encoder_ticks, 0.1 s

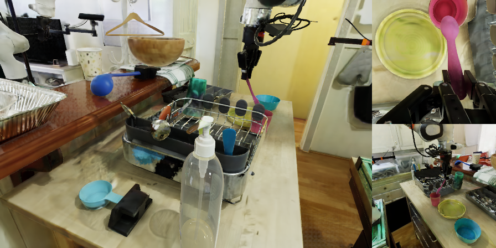R joints -15 3 -5 -120 0 124 -3, 523 -195 205, 1 0 -100, 31 95 0, 22. Camera 399 615 390, 36 -82 -44, -91 -42 3
1875,2078,1986,688,2053,3455,2009,22

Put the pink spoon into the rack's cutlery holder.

1876,2070,1986,687,2049,3444,2014,0
